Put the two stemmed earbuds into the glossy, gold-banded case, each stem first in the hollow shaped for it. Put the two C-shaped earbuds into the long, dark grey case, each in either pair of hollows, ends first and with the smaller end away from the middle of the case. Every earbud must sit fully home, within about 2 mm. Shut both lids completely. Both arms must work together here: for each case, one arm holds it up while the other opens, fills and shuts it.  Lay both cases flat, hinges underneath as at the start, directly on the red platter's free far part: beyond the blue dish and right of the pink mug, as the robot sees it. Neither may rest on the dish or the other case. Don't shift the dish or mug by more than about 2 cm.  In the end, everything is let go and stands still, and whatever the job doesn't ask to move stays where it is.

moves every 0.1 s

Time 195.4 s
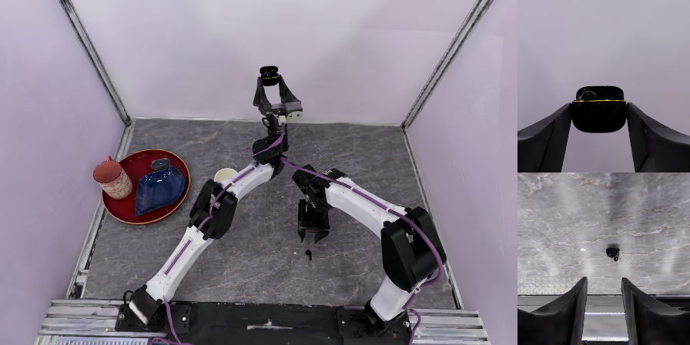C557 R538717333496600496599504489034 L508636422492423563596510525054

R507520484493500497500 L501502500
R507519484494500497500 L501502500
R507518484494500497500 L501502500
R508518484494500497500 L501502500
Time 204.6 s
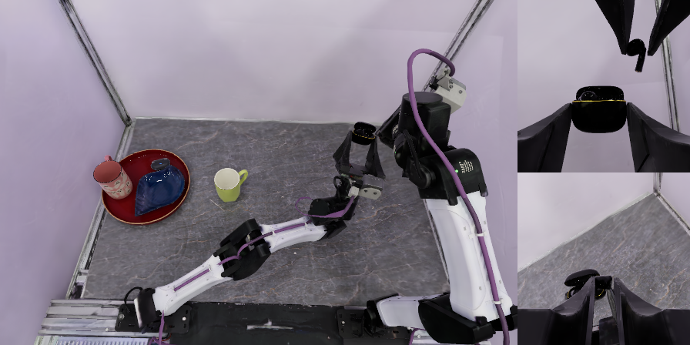C557 R575623367531537588585530458018 L563636370522423560597511479054

R491492501508499499500 L506500492
R493492501507499500500 L505501494
R494491500508500500500 L503500496
R494490498508500500500 L502500499
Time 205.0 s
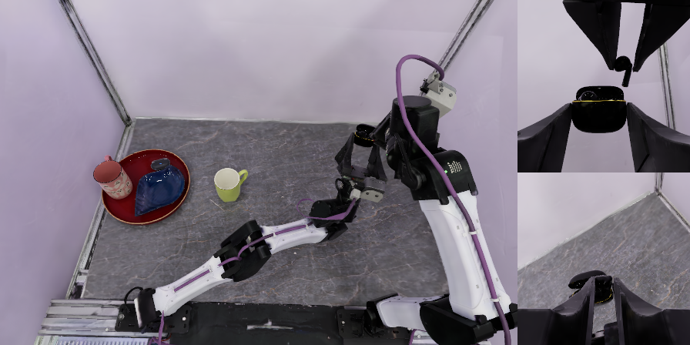C557 R573627368531536588586529458018 L564636368522423560597511478054

R493491498508499501500
R493491498507499501500
R494491499507499501500
R494489499507499501500 L501502500
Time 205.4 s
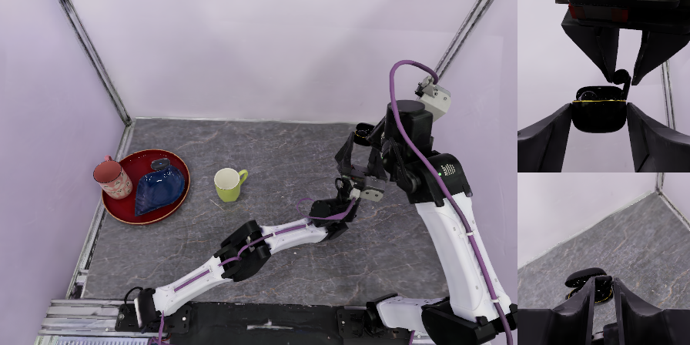C557 R572628369531535588586529458018 L564635368521423560597510478054

R495488498507499501500 L502504501
R495488497506499501500 L503505501
R495487497506499501500 L503505501
R495488497506499501500 L503505500
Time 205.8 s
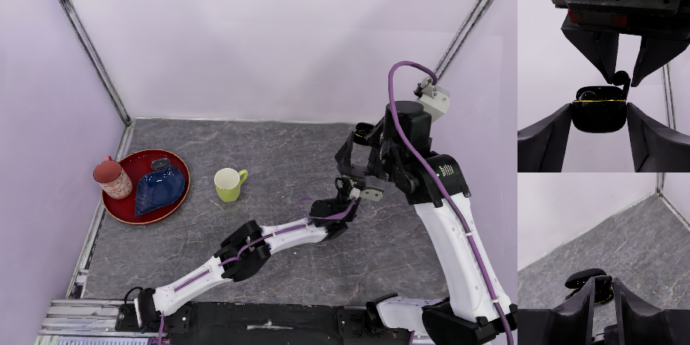C557 R572628369531534589586529458018 L564635368521423560597509478054

R496488497506499501500 L503505500
R497489497505499501500 L503506501
R499490498504500501500 L503505500
R500494500 L503505500
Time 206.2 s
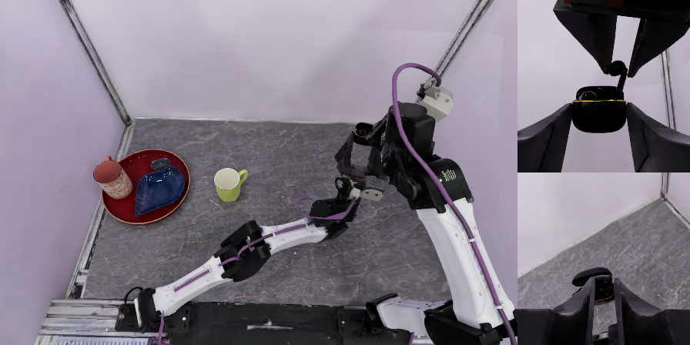C557 R571626368530530590586532460018 L563635368521423560597509478054

R499498501 L503505500
L503505501
L503505501
L502505501
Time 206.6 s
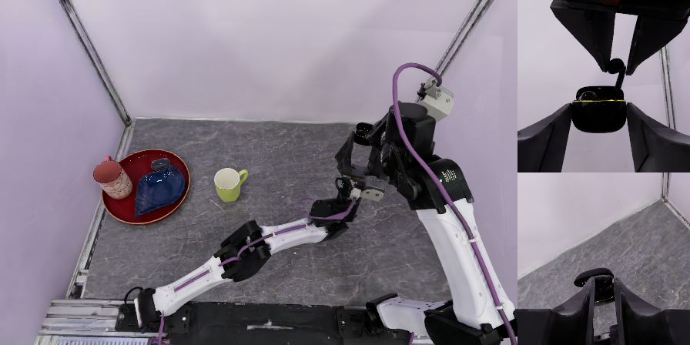C557 R571625368530530590586533460018 L564635368521423560597510478054

L502505501
L502505501
L502505501
L501504500
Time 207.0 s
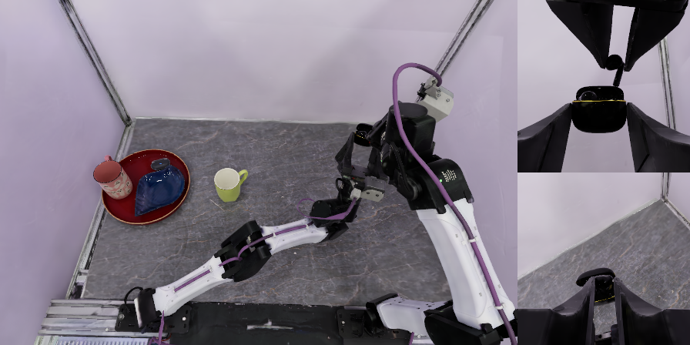C557 R571625368530530590586533460018 L564636368522423560597510478054

hold
hold
hold
hold
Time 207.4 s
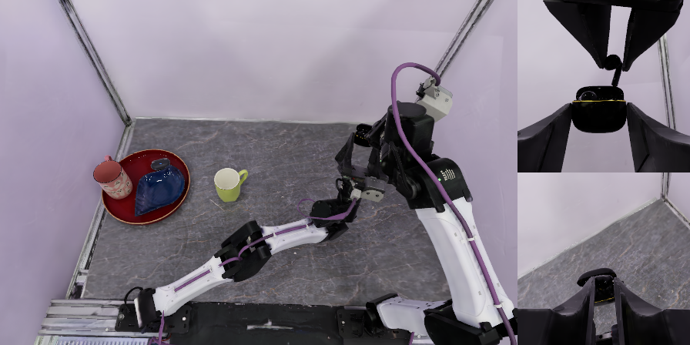C557 R571626368530530590586532460018 L564636368522423560597510478054

hold
hold
hold
hold
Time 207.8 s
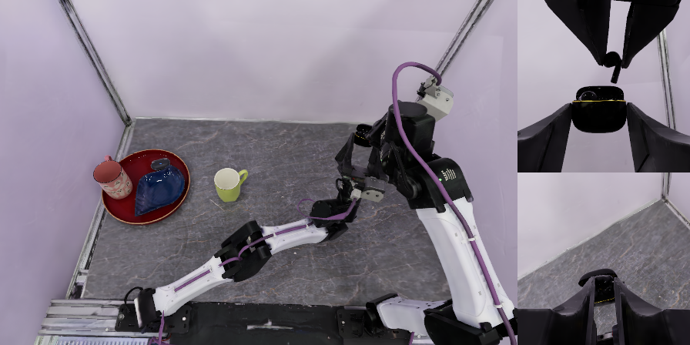C557 R571625368530530590586533460018 L564637369522423560597510478054

hold
L499498499
L499497499
L499496499
R500504501 L499497499
R501506502500499500500 L499497499
R501508502 L499497500
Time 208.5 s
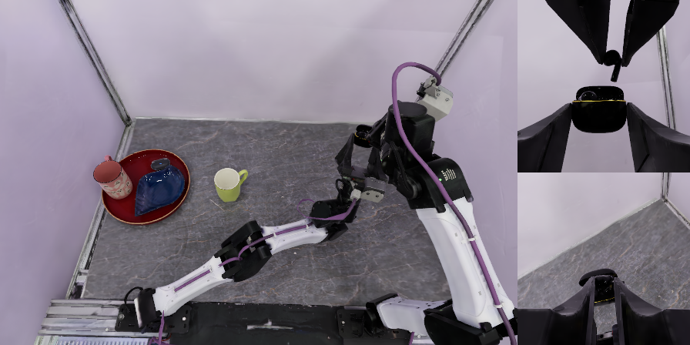C557 R571625368530530590586532460018 L564637369522424561597511478054

R500511503501498500500 L500497500
R499513503501497500500 L500497500
R499511503502497500500 L500497500
R500507502503497500500 L500497500
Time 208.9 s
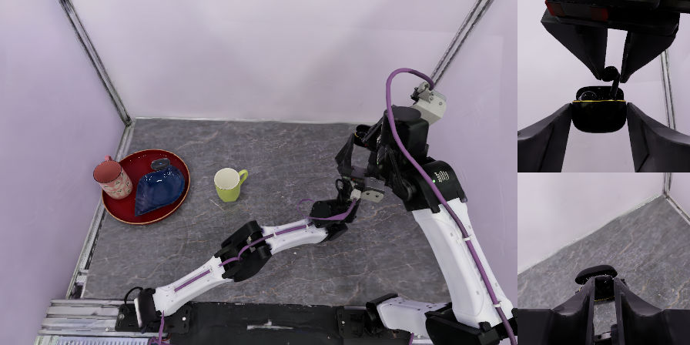C557 R570629369529531590587532461018 L564637369522424561597511478054

R501507501503498501500 L500497500
R501505501 L499497500
R501506501 L500498500
R501507501
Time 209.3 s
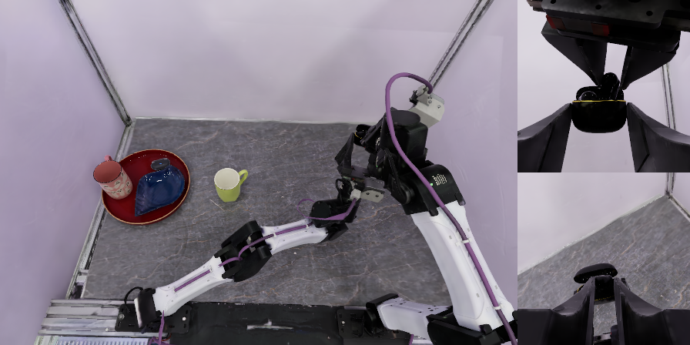C557 R569631369528530591587532462018 L564637368522423560597510478054

R501509500
R502506500
R502503500
R501503501
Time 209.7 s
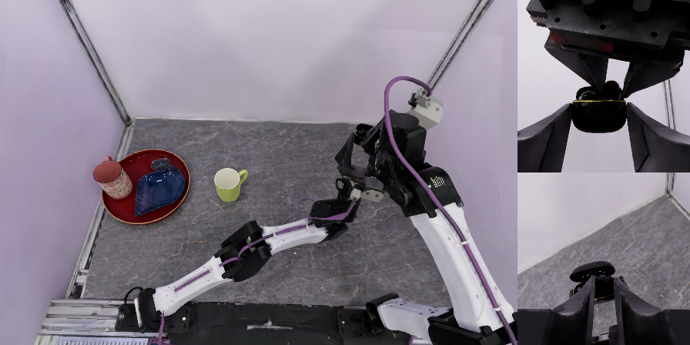C557 R569632369528530591587533463018 L564636368522423560597510478054

R501503501
R502503500501499500514
R503503500501499500505
R503501501
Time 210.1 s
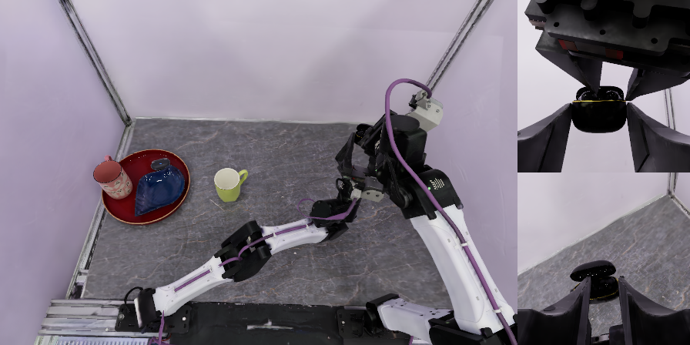C557 R570632369527529592587534463025 L564636368522423560597511478054

R503501500500500499495
R501498500
R501496500
R501494500
R501492500
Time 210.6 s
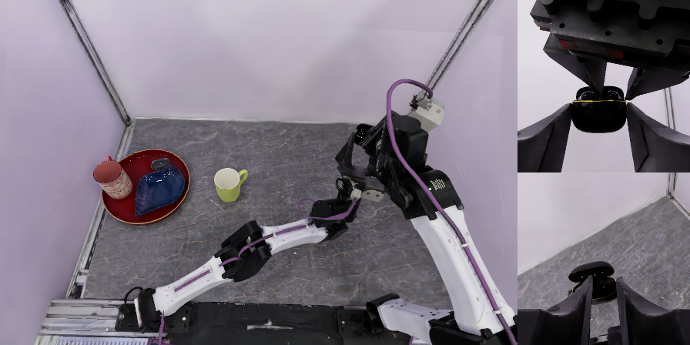C557 R570632369527529592587534464023 L564636368522423560597511478054

R502490500
R502488500
R502492500
R502497500
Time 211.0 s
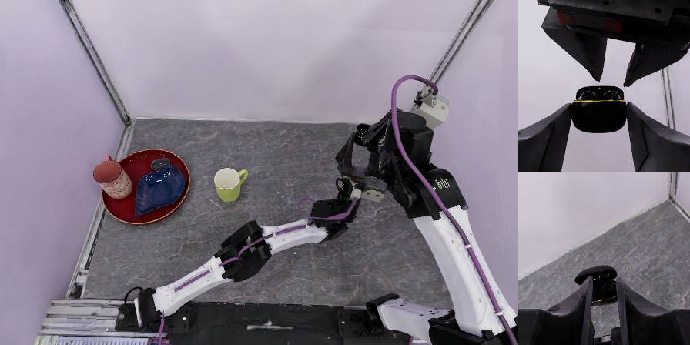C557 R570629369527527592587535464023 L564636368522423560597511478054

R502501500497500499500
R501501500497500499500
hold
hold
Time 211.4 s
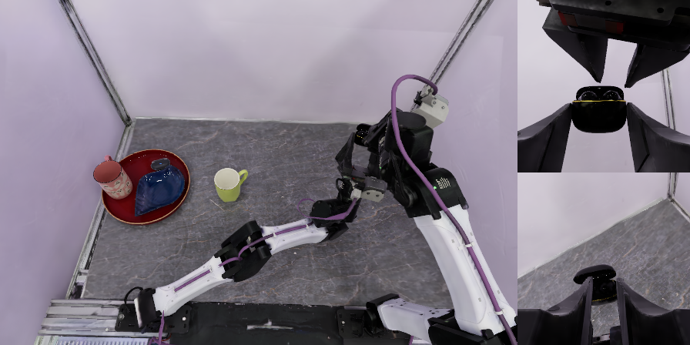C557 R570629369527528592587534464023 L564636368522423560597511478054

hold
hold
hold
hold
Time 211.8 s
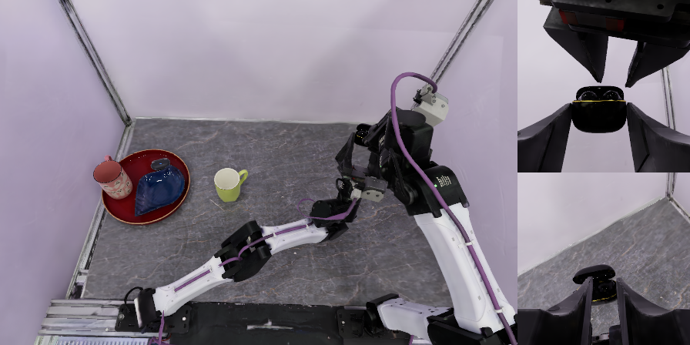C557 R570629369527529592587533463023 L564636368522423560597511478054

hold
hold
hold
R500495502500495500494
R499491503499490501494
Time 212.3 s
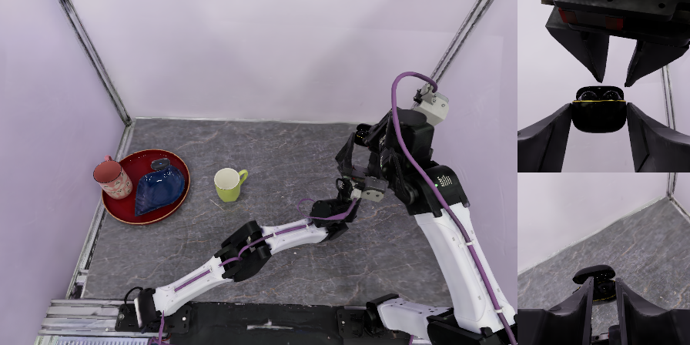C557 R571629369526530592587533464020 L564636368522423560597511478054

R497491503497482501488
R492494502496476502490
R487500501495471502491
R483503501494469502495
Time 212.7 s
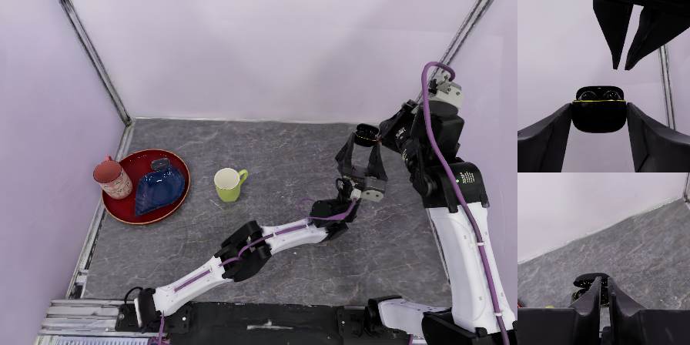C557 R573625370513531594591534476005 L564636368522423560597510478054

R480503501494467502495
R478501500494466502500
R479501499494466502500
R479501498494466503500
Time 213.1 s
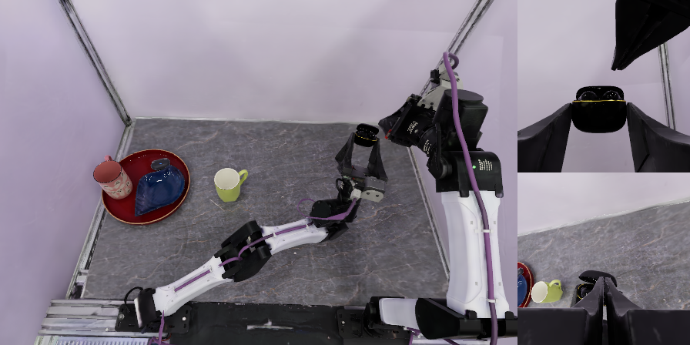C557 R572625372485537592593536501000 L564636368522423560597510478054

R481503503493468504500
R483505507492471506504
R487508512491476507500
R490512514489482507500
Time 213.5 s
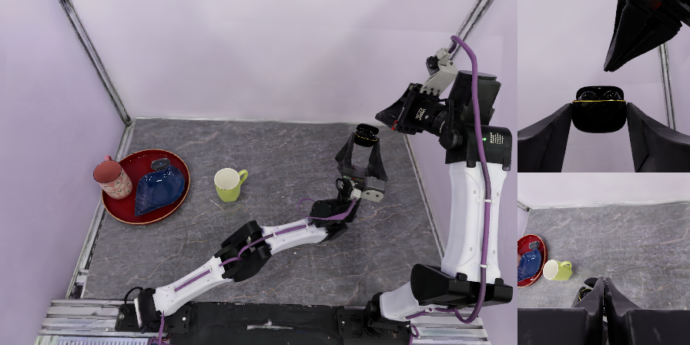C557 R571626378463542583589541519000 L564636368522423560597510478054

R492514513489486507500
R493513511490489507500
R493514502492492506500
R493513495495494504500
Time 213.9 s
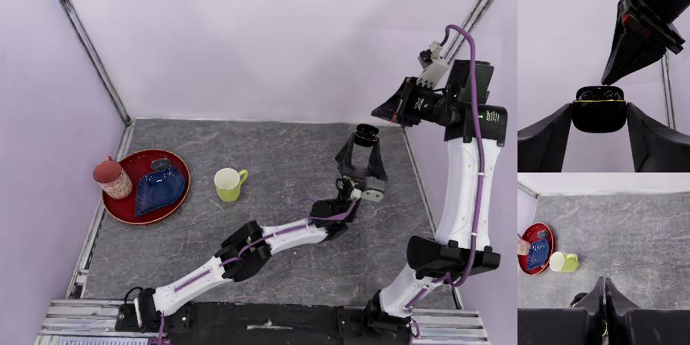C557 R571630383455546576585547522000 L564636368522423560597510478054

R492511490497495503500
R491511490498496503500
R492507490501497502500
R493503491503497502500
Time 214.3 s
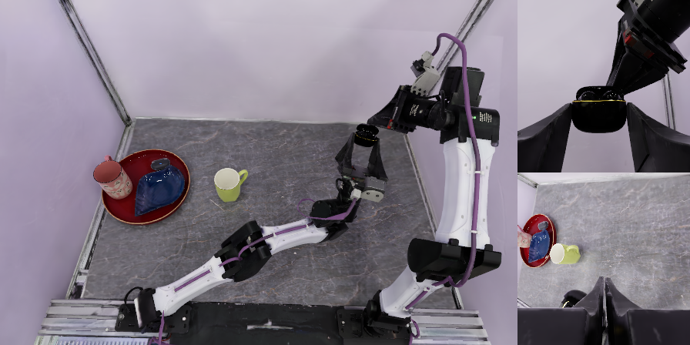C557 R570636382452550572584550520000 L564636368522423560597510478054

R493500491504497501500
R492502491503497502500
R492502492502497502500
R492502491501497502500
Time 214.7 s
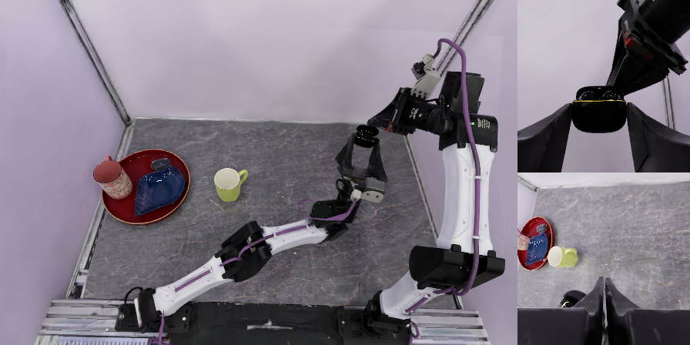C557 R570636382453547574584549522000 L565637368522423560597510478054

R491500488500497502500 L499498500
R490500486499497502500 L499498500
R490500483499497502500 L499498499
R489500481498497502500 L500498500
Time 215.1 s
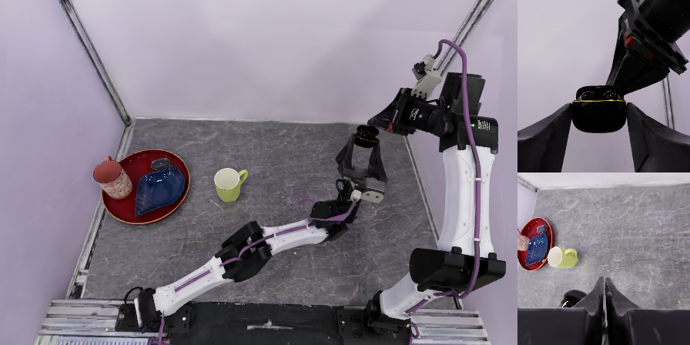C557 R570635381453546575585548523000 L564637368522423560597510478054

R489500480498497502500
R489500479497497502500
R489500479497497503500
R489500479496497503500
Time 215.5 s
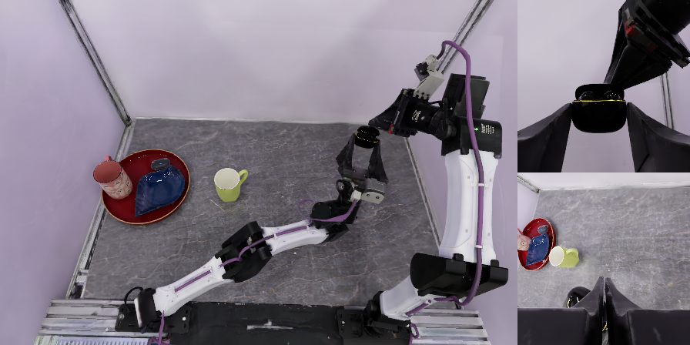C557 R570633379453545576585548524000 L565637368522423560597510477054

R489500479496497503500
R489499480496497503500
R489497480496497503500 L499498500
R490495481497497502500 L498497499
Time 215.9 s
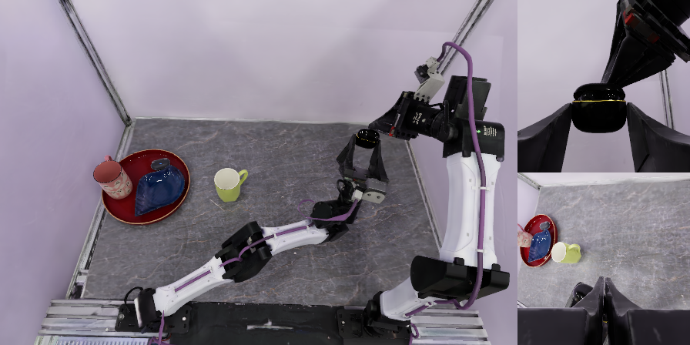C557 R569634376453547575584549523000 L565637368523424560597511477054

R490493480498497502500 L498497499
R489492479499497502500 L498497499
R490493481500497502500 L498497499
R490494482499497502500 L498497499
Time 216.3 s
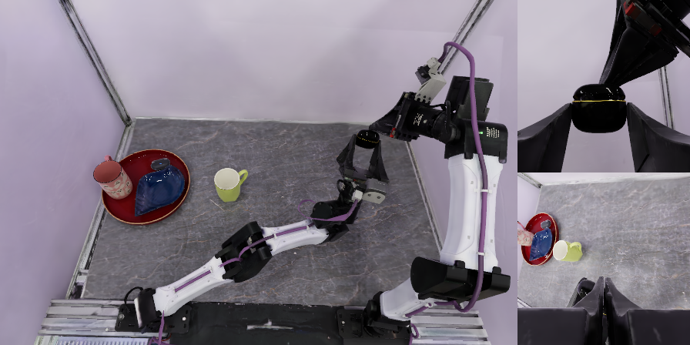C557 R569632374453547575584549523000 L565637368523424560597511477054

R490496484499497502500 L498497500
R491498487498497502500 L498497500
R491499488498497502500 L498497500
R491499488498497502500 L498497500
R491499488498497502500 L498497500
R492499489498498502500 L498498500
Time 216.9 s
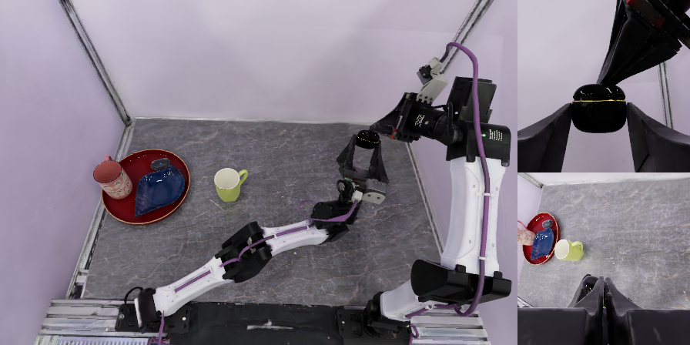C557 R568631373452546575584549524000 L565637367523423560597511477054

R494501491498498502500 L498498501
R495504495497499502500 L498499501
R497507499497499501500 L498498501
R500507504 L499498501
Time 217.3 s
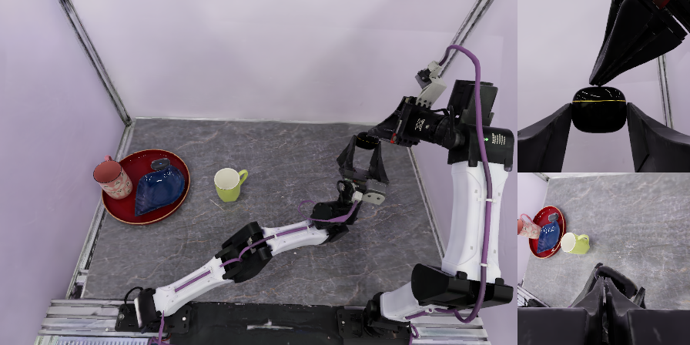C557 R566631369449547572582551525000 L565638367523424560597511477054

R503503508 L498496501
R504501509 L498495501
R504501509 L498496500
R504501509 L498496500
R504501508 L498496500
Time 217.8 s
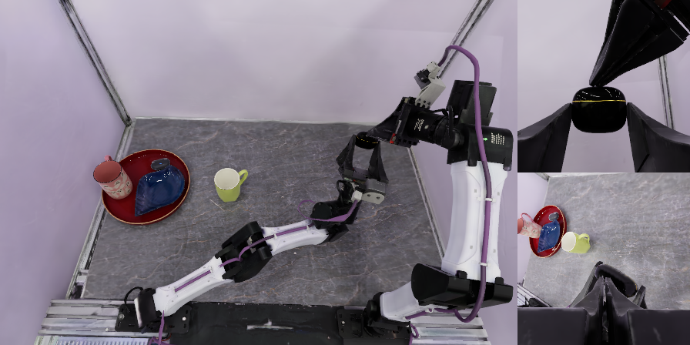C557 R566631369449547572582551525000 L565638368523424560597511477054

R504501507 L499496499
R503501506 L499496498
R502501504 L499496497
R502501502 L499496497
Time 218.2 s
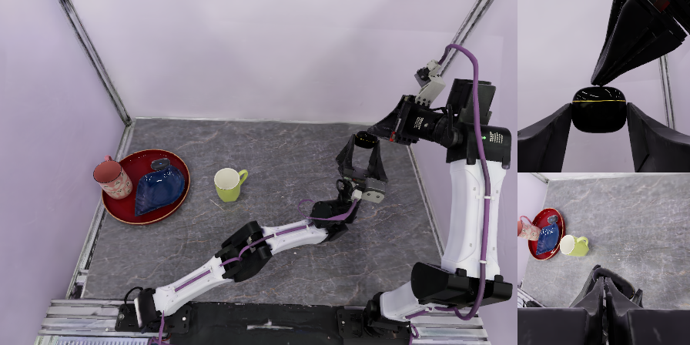C557 R566631371450546573583550525000 L565638368523424561597511478054

L499496497
R501501499 L500496497
R500502498 L500497497
R499502498 L500497497
R499501498 L499497498
R503498497 L499497499
R506494496 L499497499
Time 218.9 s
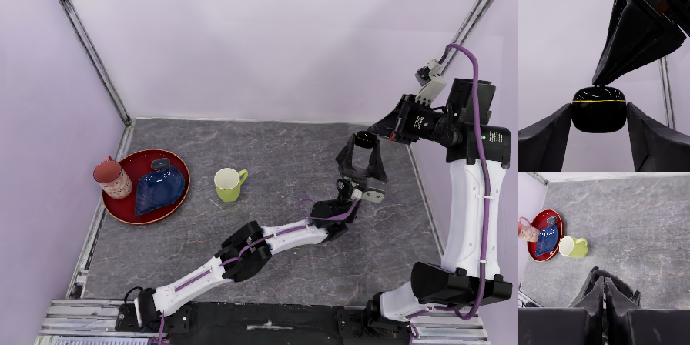C557 R566631371450546573583550525000 L565638368523424561597511478054

R513491492502502499500 L499497499
R520488487506503497500 L499497499
R525486482509505494500 L496501514498500501490
R524484477512505493500 L494505529495500503490
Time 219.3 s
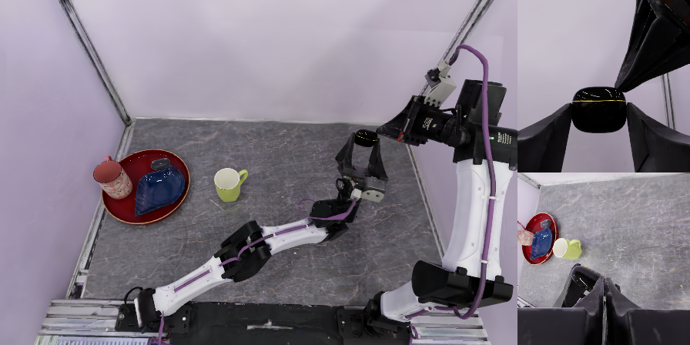C557 R573631370455547576585549520000 L564635368522423560597510478054

R521480475515505492500 L495512542492500506490
R515480481514503493500 L498518541492500507490
R516478485516503492500 L500529547489500510490
R518479488516503492500 L504537547487500511490
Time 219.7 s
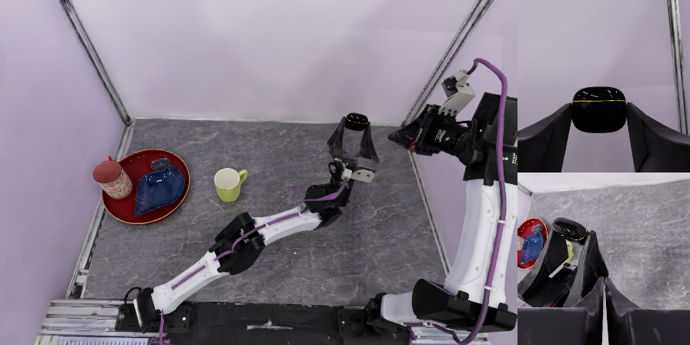C557 R577629364460544581588543520000 L559632377520425563598508479054

R523483486516505491500 L505540550486501512490
R517482488514503493500 L505537541488501510490
R508480492513500494500 L500537544487500509490
R500481496511498495500 L496536544486500508490
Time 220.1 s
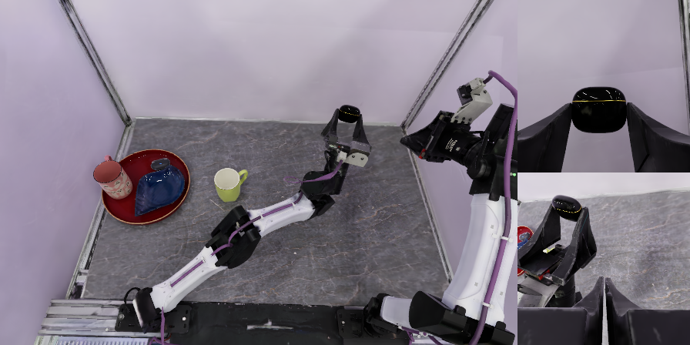C557 R583628361468540586591537517000 L557636388524431568597513479054

R499486499508498497500 L493536548485500508490
R499488498507498498500 L494533539487499507490
R498488497507498498500 L490535541486499507490
R498489497506498498500 L489539542485499507490
